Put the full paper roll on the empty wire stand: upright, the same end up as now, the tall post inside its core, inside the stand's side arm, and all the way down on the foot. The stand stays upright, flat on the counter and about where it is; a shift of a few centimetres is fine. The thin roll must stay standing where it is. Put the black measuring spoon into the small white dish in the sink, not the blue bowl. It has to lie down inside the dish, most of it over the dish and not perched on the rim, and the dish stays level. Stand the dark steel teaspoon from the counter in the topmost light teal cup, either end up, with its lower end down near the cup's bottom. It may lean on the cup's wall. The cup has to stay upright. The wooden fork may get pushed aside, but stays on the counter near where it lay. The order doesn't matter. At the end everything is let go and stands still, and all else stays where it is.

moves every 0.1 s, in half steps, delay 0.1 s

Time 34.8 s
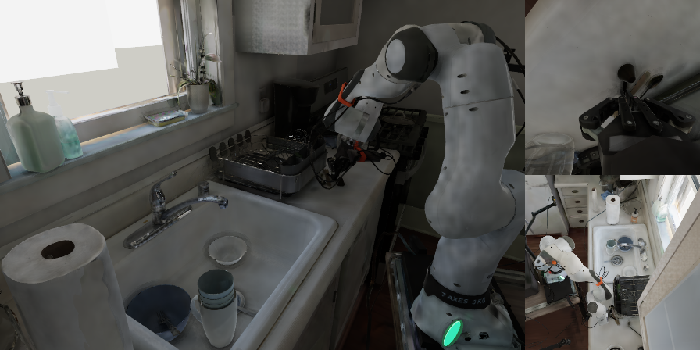C526 R574643537475595518409483463007e594514429

R499502495498500499493
R499502495
R499502495
R499502495
R499502495
R499502495
R499502495
R499502495
R499502495
R499502495
R499502495
R499502495
R499502495
R510470480
R522436467
R520412435499496497494
R516392407499492495494
R499404385498490492494
R480424374498490492494
R473448371498490492494
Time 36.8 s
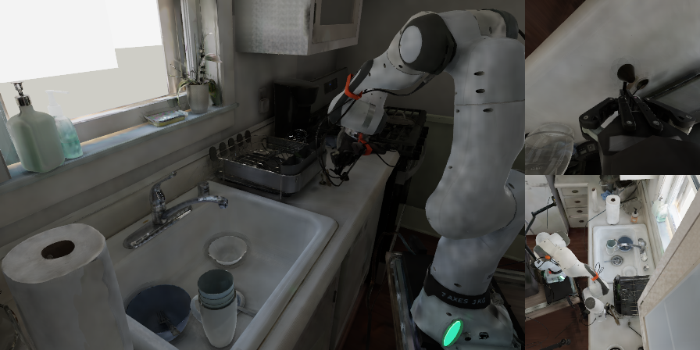C526 R574634529477596517410486458007e597508420

R481466400500492493494
R484472406501492491494
R485472409502492489494
R479470403502492489493
R482470421504494493493
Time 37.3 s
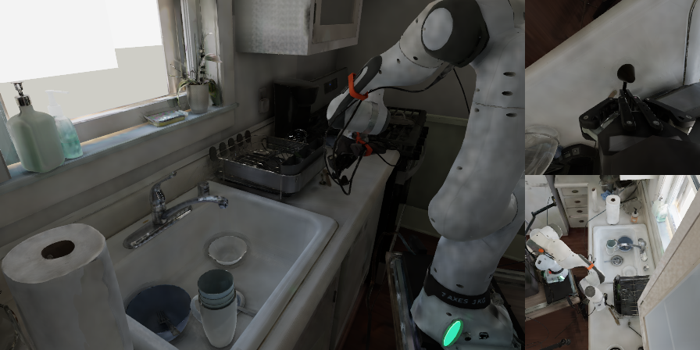C526 R568631512481597513414490451007e600502408

R479468419504494493493
R479468415505492491493
R475470406506490490493
R479472422506494494493
R479472419506494494493
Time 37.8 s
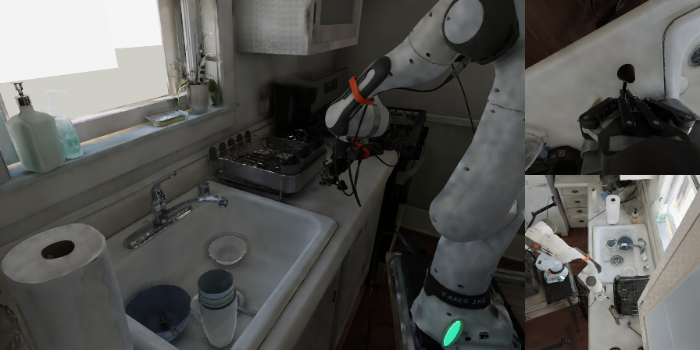C526 R562629498486598511417494444007e604500399

R478472417505492491493
R473472409506490490493
R480474425504492493494
R477476423502492492494
R473478421503490490494
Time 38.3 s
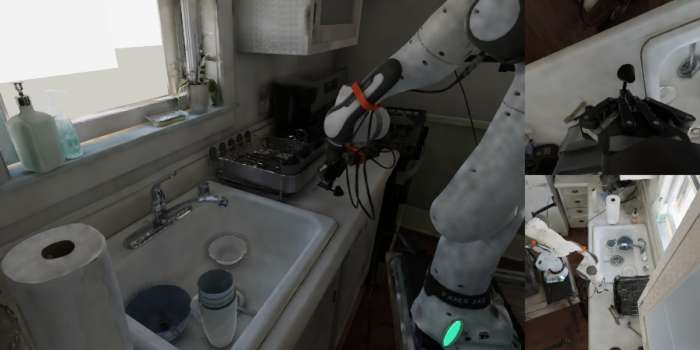C526 R555627485489599512421499438007e606498390

R466480414503488488494
R475480429502492489494
R468484434503490488493
R463488438503490488494
R453494434504486486494
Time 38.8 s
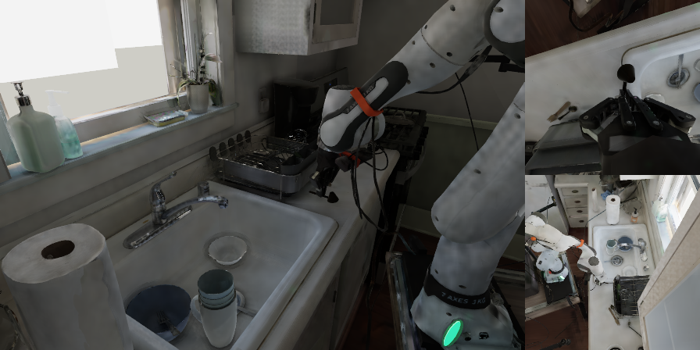C526 R547627473493599511427503432007e607498385

R466494449503490488494
R459500456506494494494
R451508466507498500493
R437514469508498502494
R450514479508498502494
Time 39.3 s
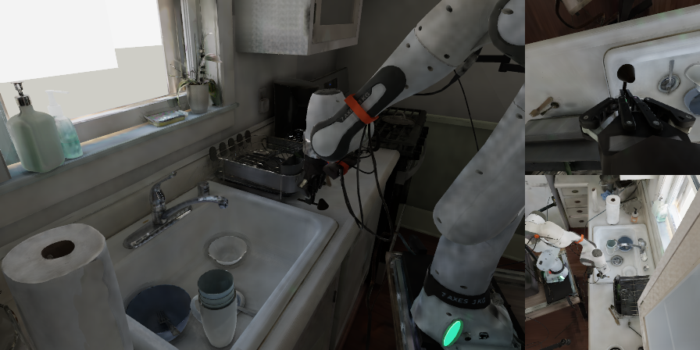C526 R536628464496599512432506427007e605498384

R443520486509500505494
R434524497509500508494
R422528502510500511493
R437522504509502508494
R430526511509502508494
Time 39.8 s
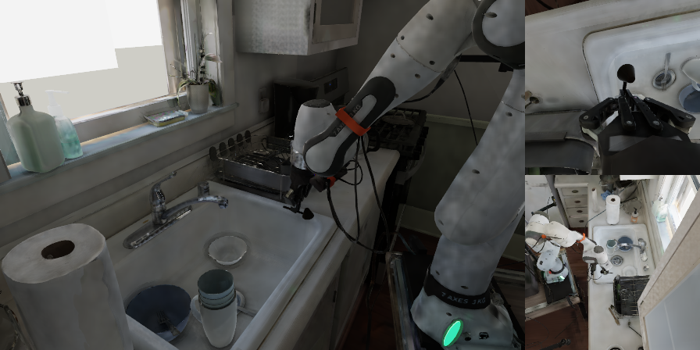C526 R525633460491598515434505425007e599499389

R425528520508502510494
R413532524507500511494
R433526522506502509494
R430530528505502508494
R423530531506502509494
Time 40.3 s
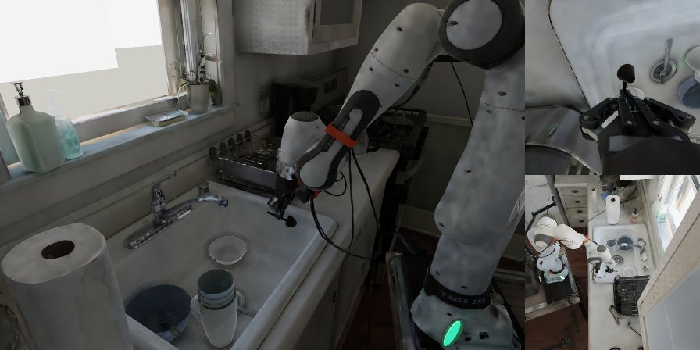C526 R512640461485597518434504425007e591501399

R414534534508500510494
R430526530506500509494
R429532532506502509494
R425532534506502509494
R414534537508500510494
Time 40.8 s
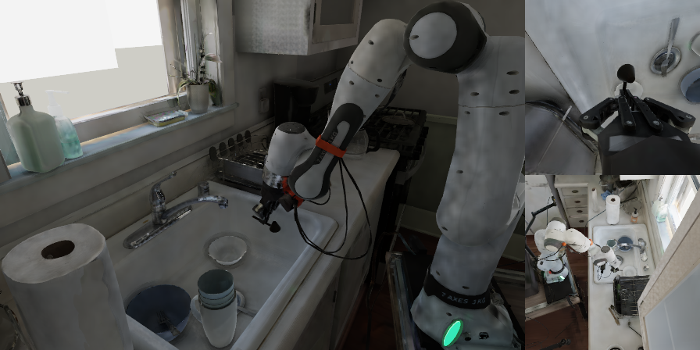C526 R500646464480596520435502424007e582506408

R432526531508500507494
R428530534508500510494
R424532536508500510494
R415534540510500511494
R431526533509500508494
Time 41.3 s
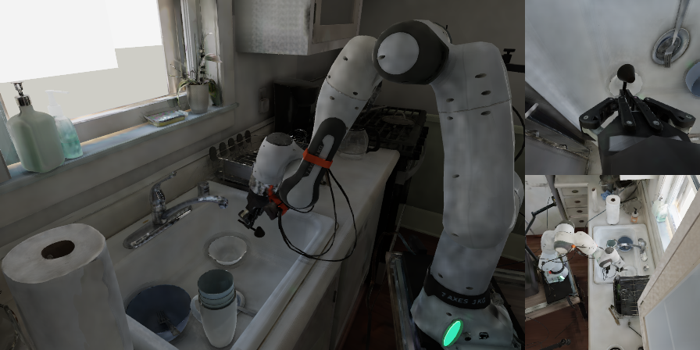C526 R488653468474594522435500424007e572514415

R429532532509500508494
R428538534510500511494
R422544537512500512494
R436534532508500510494
R443546529508500507494
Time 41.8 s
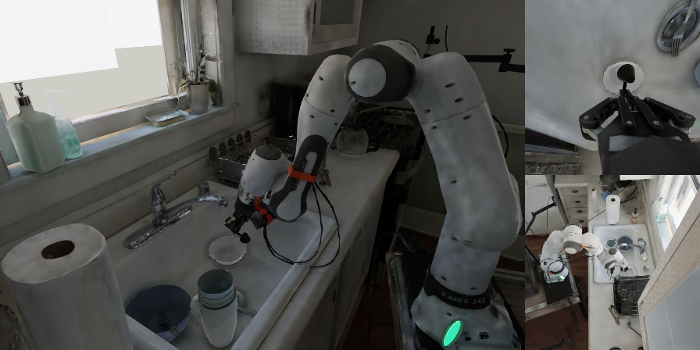C526 R476661471469592525436499424007e561523417

R450550528507500504494
R455552531507500504494
R463538527505500503494
R469532524
R475526522
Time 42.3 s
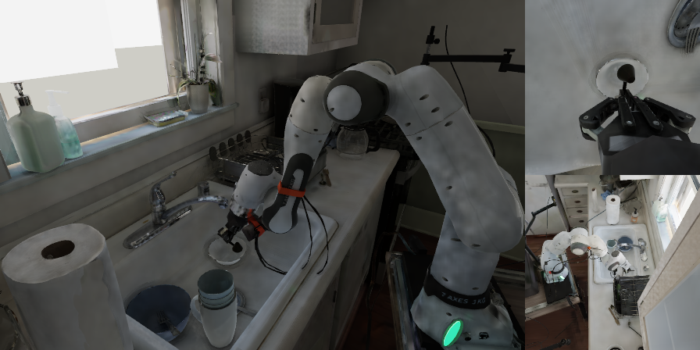C526 R470672473467591526436499423007e552533420

R480520521505502503494
R482518517505502503494
R483512516505502503494
R483508516
R483506516
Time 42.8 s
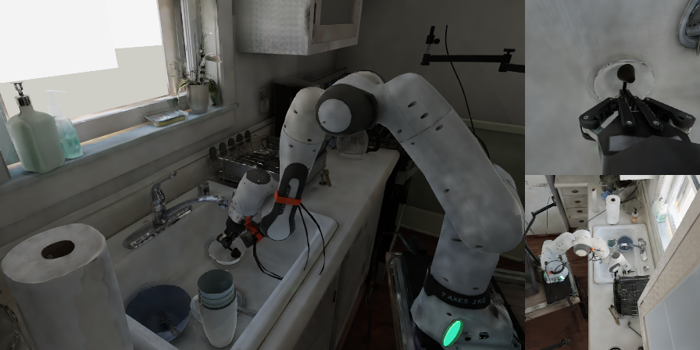C526 R468679474467591526437499423007e549539421

R485504517
R486504515
R487502513
R490496513
R490492513
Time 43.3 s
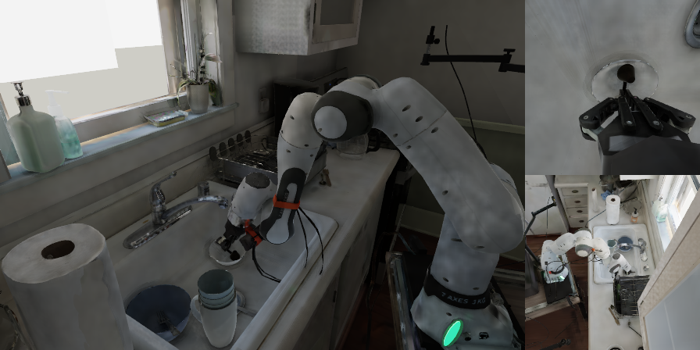C526 R467682475467591526437499422007e547541422

R491488511
R491486511
R491486511
R492486509
R494490506
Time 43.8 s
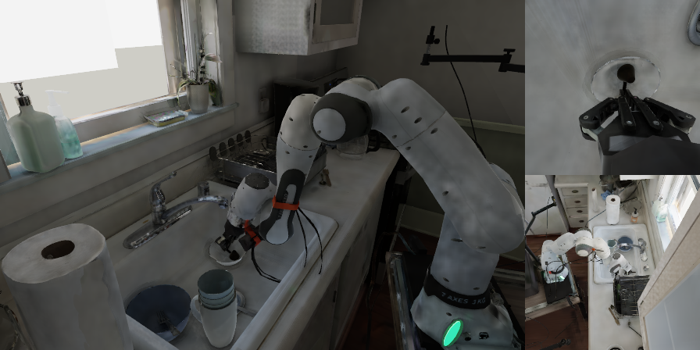C526 R467682476466590527436499423007e546542421

R498494503
R502496501
hold
hold
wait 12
R503498499500500500520
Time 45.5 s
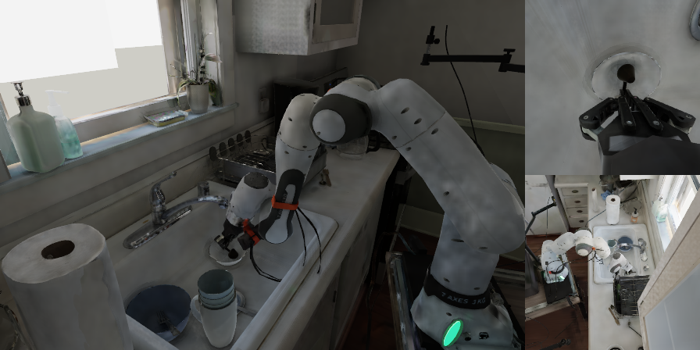C526 R466681477466590528436500423007e546542420

R501498498500500500520
R501498498500500500519
R500500500500500500510
hold
hold
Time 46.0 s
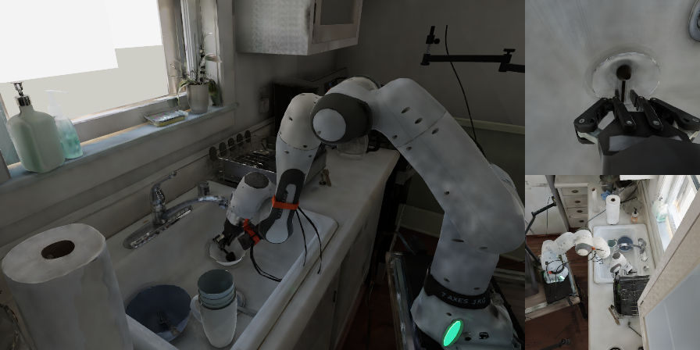C526 R466681476466590528436500423026e546541420

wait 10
R514456492
R528410484
R554372476499500497531
R578350468498500496531
R611356460494502491529
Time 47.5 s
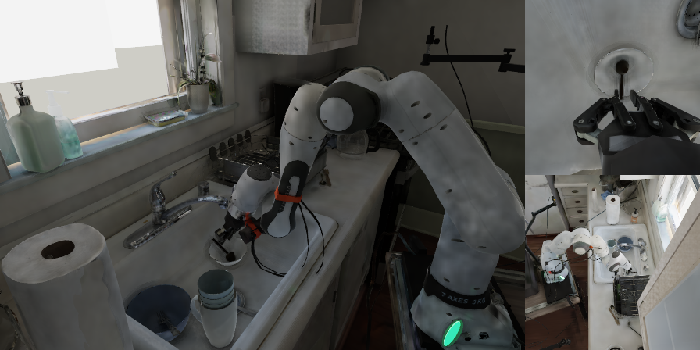C526 R468671475465589528435499424033e551534418

R598398466495500490519
R613412463491500488510
R623420462489500487500
R639418460489500487500
R653408464489502487500
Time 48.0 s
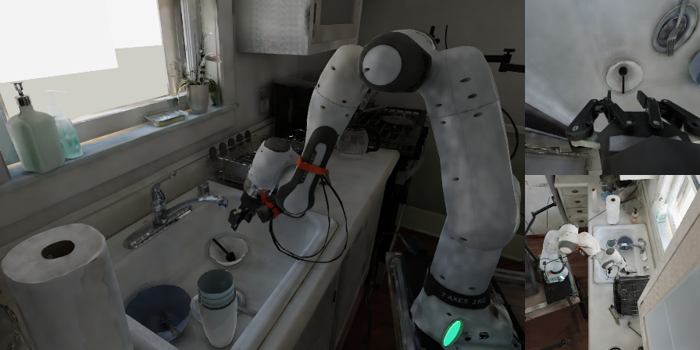C526 R484653470469592524433496426057e570515415

R619428474495500490500
R621428470496500488500
R611438476496500488500
R609440482494500487500
R606438491496500488500
